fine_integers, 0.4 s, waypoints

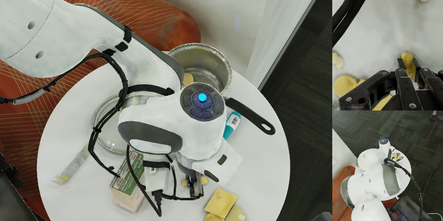R 512 -431 14, 0 1 -100, 58 82 0, 16. Camera 253 -644 875, 34 39 -86, 75 -66 0
51203,-43122,1383,-9532,-29912,-80,1560

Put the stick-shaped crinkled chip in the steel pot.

53401,-40908,12852,-8404,-30279,-31,0
